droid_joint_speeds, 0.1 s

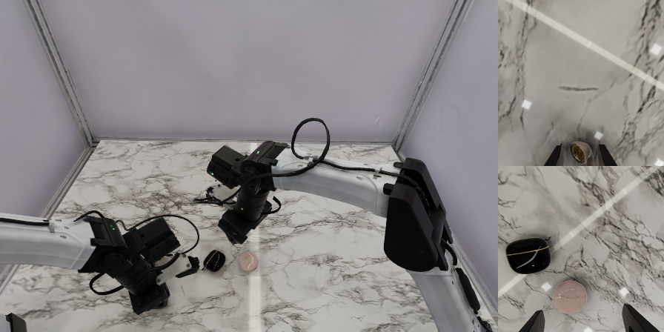R joints 57 128 115 -64 1 3, 274 3 98, 15 16 -98, 80 -60 2, 66. L joints -55 86 41 -34 2 6, 146 181 18, 9 -17 -98, -88 -48 1, 30. Camera -158 -6 673, 75 -1 -66, 0 -100 2

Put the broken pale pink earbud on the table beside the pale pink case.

[0.00, 0.00, 0.00, 0.00, 0.00, 0.00, 0.30, -0.03, 0.02, 0.02, -0.03, -0.04, -0.06, 0.74]
